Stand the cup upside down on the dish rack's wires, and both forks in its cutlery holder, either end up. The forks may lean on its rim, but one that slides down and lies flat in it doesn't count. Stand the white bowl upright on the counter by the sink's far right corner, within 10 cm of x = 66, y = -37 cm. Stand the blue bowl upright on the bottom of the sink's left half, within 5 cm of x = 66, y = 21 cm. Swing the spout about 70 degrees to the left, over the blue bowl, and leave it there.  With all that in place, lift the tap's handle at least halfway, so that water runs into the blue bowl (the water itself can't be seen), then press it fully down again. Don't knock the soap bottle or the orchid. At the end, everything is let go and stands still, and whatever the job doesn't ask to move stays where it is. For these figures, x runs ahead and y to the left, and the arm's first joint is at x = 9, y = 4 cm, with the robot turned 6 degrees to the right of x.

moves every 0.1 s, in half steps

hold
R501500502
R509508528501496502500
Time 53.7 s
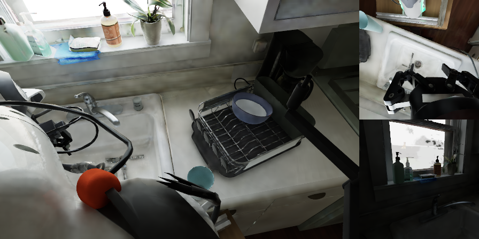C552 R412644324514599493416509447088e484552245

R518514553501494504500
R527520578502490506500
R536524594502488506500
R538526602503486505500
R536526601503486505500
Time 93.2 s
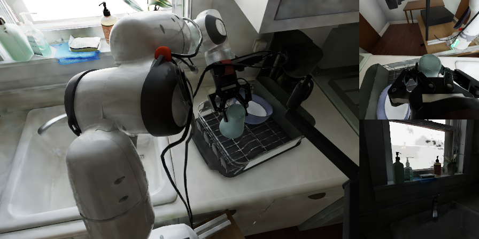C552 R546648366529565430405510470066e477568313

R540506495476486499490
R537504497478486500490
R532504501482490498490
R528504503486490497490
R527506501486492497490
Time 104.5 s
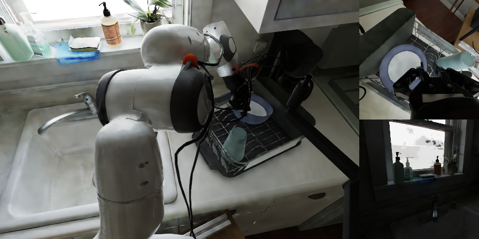C552 R563670393542580457448483416035e486575320

R514524496504500495500
R512520497504500495500
R509518496504500495500
R506516498503500493500
R507514500503500493500
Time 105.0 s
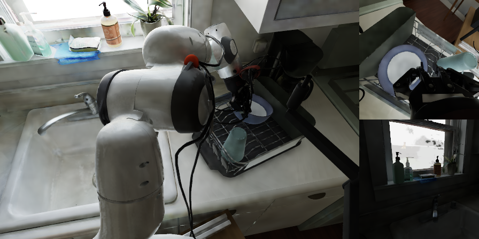C552 R564672392542580457448483416035e486575320

R506514501503500493500
R506512501504500495500
R506510498503498493500
R506504498
hold
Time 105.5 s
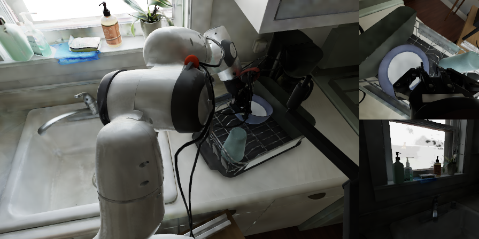C552 R565674392544580459448485416035e486575321

hold
R497496499
R497494499
R498496497
R499496496
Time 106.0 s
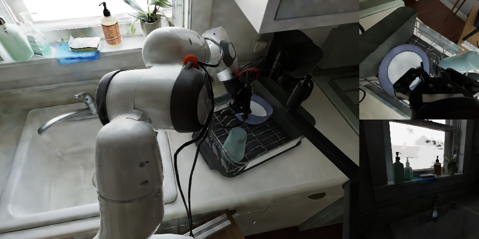C552 R565674392545579459448486416035e486575321

R499496496
R501496497
R501496497
hold
hold
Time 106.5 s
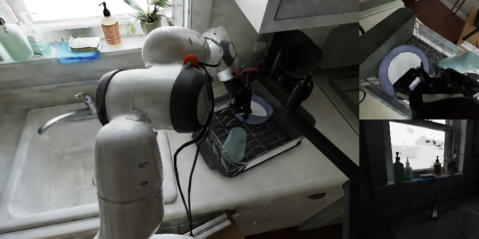C552 R565673392544580459448486416035e486575320

hold
hold
R501502502500500500464
R501502502500500500464
R501502502500500500468
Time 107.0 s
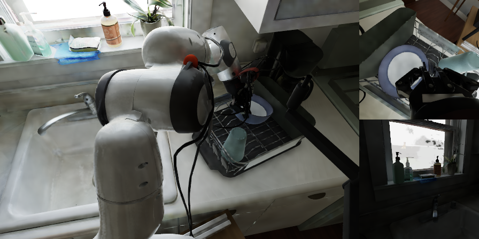C552 R565673392544580459448486416017e486574320

R501502502500500500478
R500502500500500500488
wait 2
R496492498
R493484497
R488464493
R484442491
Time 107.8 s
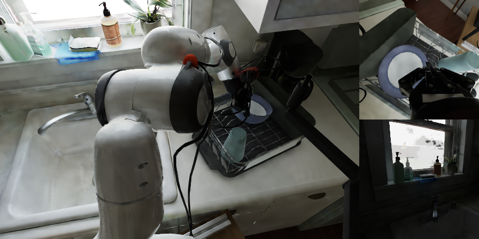C552 R564672392545580459448486416004e485574319

R470422484500498500496
R457408478502496499496
R436416473505490497496
R420430466508486494496
R409444460511484491496
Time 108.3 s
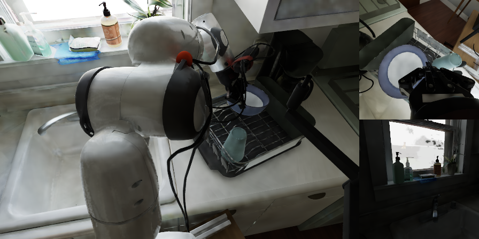C552 R556659391549579464453490412004e483566310

R404454460513482491496
R405460462515480490496
R405464462514478493496
R407466461514478493496
R410468461516478495496
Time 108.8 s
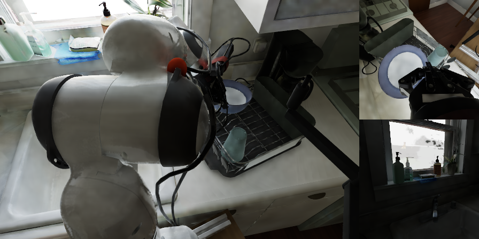C552 R538654386559577477465498406004e480556293

R411472460514478496496
R410476459512476497496
R413480459512476497496
R414486456511476498496
R415490455509476499496
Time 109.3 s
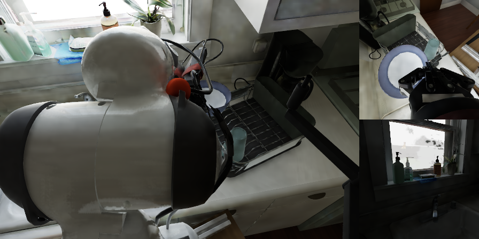C552 R521652379563577490481503402004e482552277

R420492455506476498496
R420494455506474498496
R421496456506474498496
R424496457506474501496
R424498457506476501496
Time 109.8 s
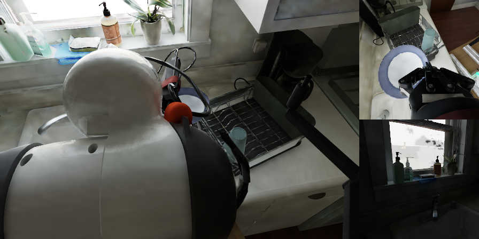C552 R504655371564577502498504400004e484550266

R425498459506476501496
R424498461506476498496
R422500463506476498496
R422502465506474498496
R423504467504474499496
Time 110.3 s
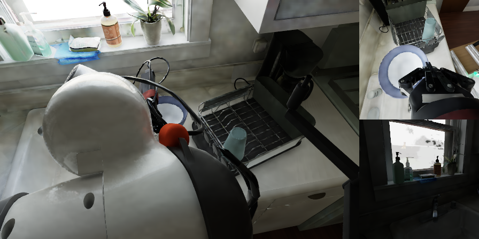C552 R487658363562577513515504401004e486550258

R424508469506476501496
R424510471506476501496
R425512473506476501496
R424516476506476501496
R424520479506476501496
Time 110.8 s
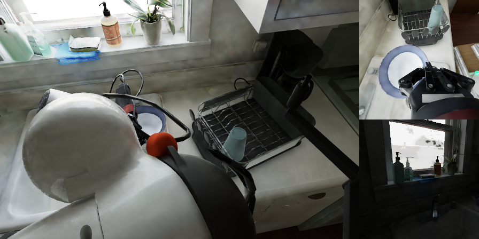C552 R471664357558578524532505406004e487551255

R424522483504476499496
R425526485504478499496
R423530489506478498496
R423534493504478499496
R423540496504478499496
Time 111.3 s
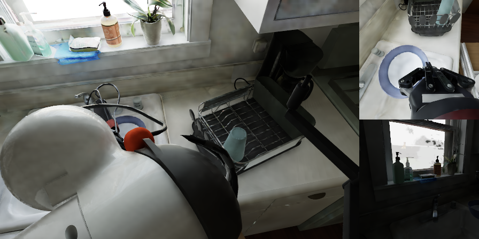C552 R457671351552578535548507413004e485551256

R422546499504478499496
R423548500504478499496
R422550501504478499496
R420552502504480499496
R420552502504480499496
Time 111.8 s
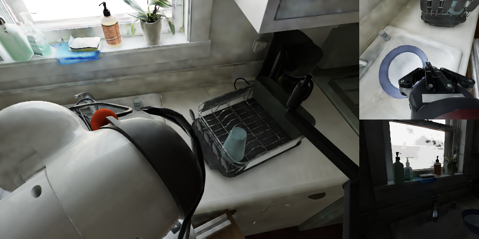C552 R443681348545578544562508422004e479550262

R418554506504480499496
R416554510504480499496
R413554514503482501496
R411556521503482501496
R408560525503484501496
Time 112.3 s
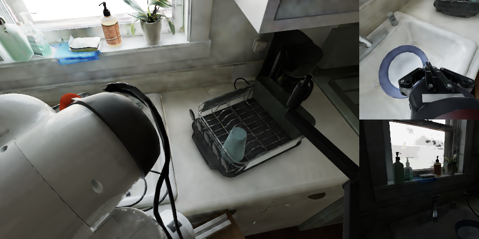C552 R430692345538578551573509432004e469551271

R409564526506486501496
R410568531506488501496
R411574535504490502496
R411574540504490502496
R414578545505492504496
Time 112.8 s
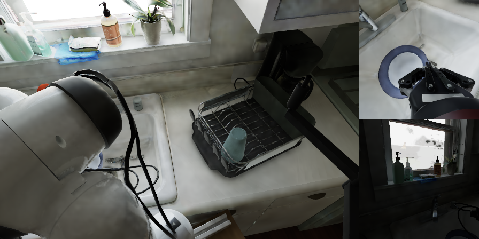C552 R417704346531577555580510440004e456557283

R414580547505494504496
R417580548505496504496
R416582551506496506496
R421580550506496506496
R427574549506498506496
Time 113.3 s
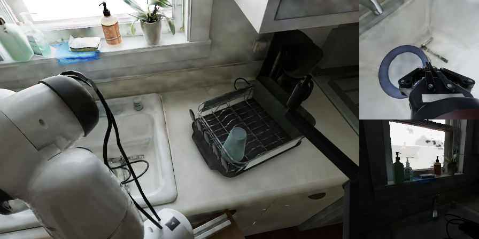C552 R406717350527577558582513445004e444566294

R439560545505500504496
R447550543505500504496
R454540543505500504496
R459532539505500504496
R467524536505502504496
